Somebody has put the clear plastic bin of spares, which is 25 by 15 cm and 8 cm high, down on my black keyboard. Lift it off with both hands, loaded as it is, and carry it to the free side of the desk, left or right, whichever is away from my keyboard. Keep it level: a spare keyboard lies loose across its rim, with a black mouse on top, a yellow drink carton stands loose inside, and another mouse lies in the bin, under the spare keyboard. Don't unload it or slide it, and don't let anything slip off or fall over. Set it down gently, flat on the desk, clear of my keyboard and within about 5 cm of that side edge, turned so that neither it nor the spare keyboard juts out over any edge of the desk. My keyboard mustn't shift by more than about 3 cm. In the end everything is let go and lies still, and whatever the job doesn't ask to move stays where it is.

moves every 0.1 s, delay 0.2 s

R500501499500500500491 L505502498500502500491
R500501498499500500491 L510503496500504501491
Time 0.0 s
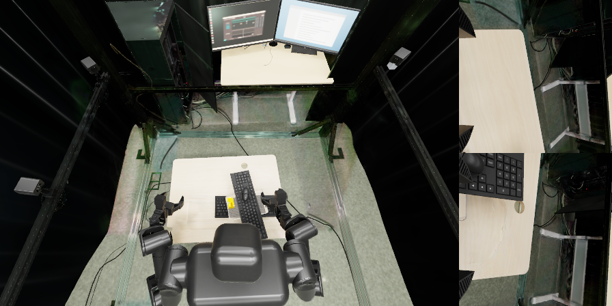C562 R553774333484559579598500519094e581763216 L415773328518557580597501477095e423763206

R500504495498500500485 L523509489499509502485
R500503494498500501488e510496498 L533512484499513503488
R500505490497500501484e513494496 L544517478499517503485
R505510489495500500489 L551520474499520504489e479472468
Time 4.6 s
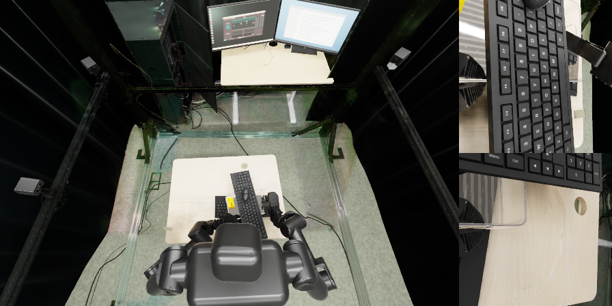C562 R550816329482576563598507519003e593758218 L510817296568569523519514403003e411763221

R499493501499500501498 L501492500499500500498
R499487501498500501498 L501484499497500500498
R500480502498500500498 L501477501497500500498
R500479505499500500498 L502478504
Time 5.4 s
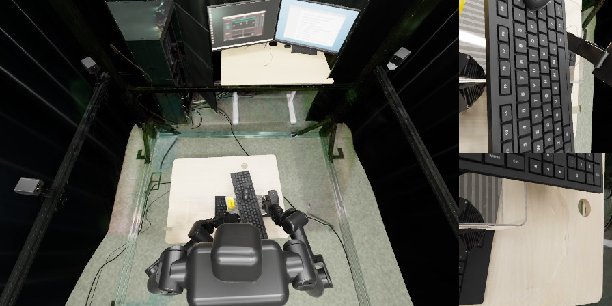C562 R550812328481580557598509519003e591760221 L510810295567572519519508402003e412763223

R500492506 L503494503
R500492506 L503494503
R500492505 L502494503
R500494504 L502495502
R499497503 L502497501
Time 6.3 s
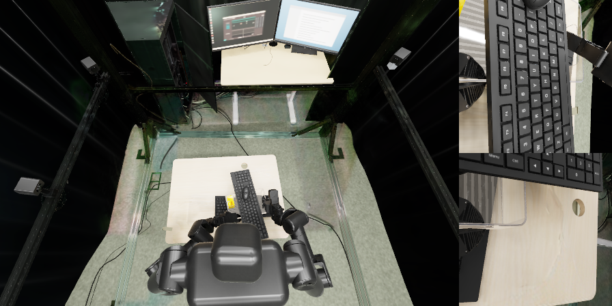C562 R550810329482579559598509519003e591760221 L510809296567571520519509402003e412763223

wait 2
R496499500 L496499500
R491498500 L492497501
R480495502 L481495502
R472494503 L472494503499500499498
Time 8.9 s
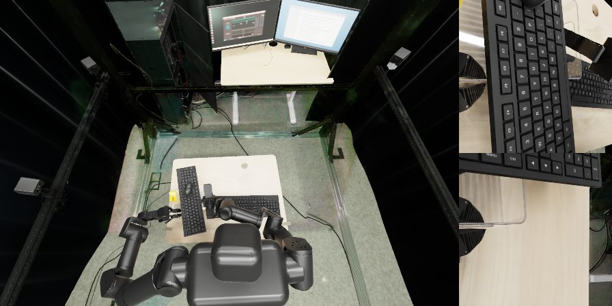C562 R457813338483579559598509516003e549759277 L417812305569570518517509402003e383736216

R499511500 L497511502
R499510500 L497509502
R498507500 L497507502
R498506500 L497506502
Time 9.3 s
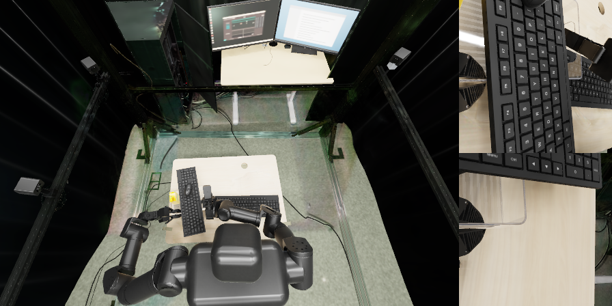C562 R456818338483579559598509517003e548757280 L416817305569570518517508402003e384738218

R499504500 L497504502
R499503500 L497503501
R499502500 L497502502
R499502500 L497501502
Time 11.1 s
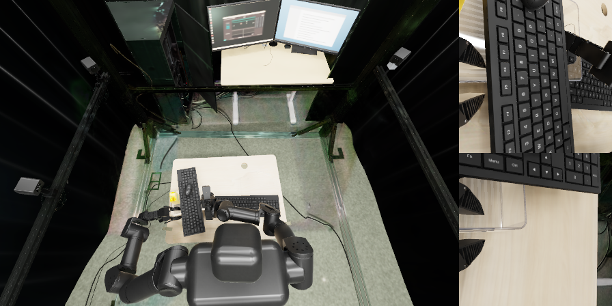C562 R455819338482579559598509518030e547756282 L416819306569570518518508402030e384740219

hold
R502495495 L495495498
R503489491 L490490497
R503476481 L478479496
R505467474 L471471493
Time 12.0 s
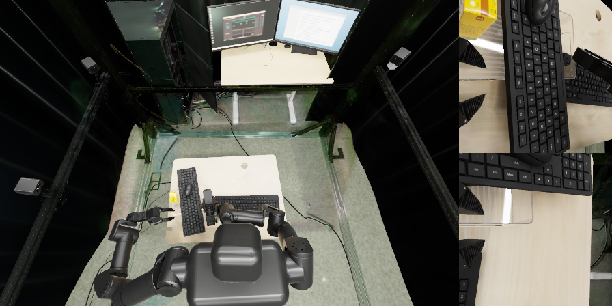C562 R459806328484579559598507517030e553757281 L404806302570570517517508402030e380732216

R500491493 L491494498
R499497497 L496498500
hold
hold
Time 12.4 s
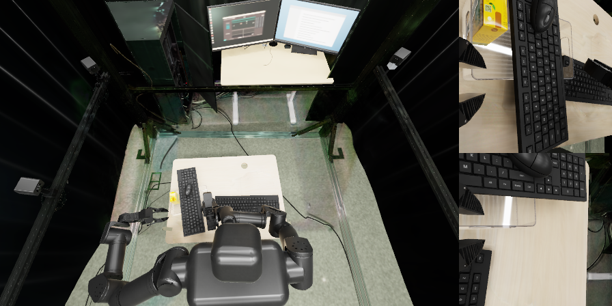C562 R460799323483579559598508517030e555758281 L398800300569570518517508402030e379729215

hold
hold
hold
hold
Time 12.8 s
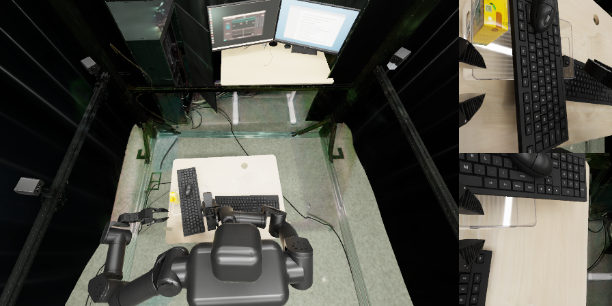C562 R460799322483579559598508517030e555758281 L398800300569570518517508402030e379729215

hold
hold
hold
hold
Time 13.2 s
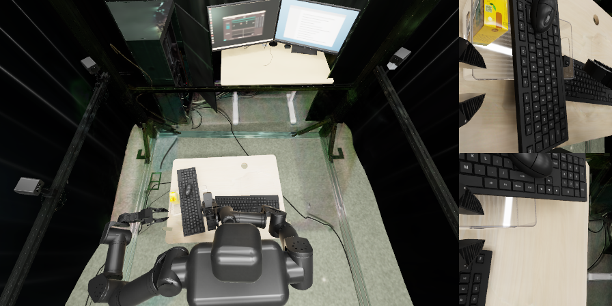C562 R460799322483579559598508517030e555758281 L398800300569570518517508402030e379729215

hold
hold
hold
hold
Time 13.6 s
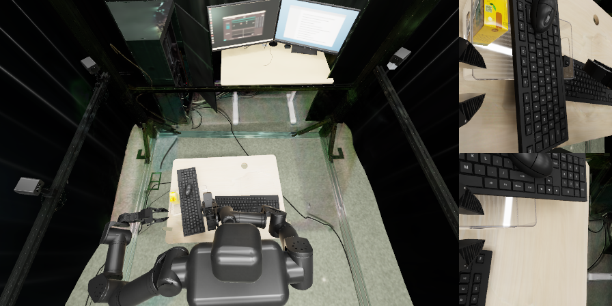C562 R460799322483579559598508517030e555758281 L398800300569570518517508402030e379729215

done
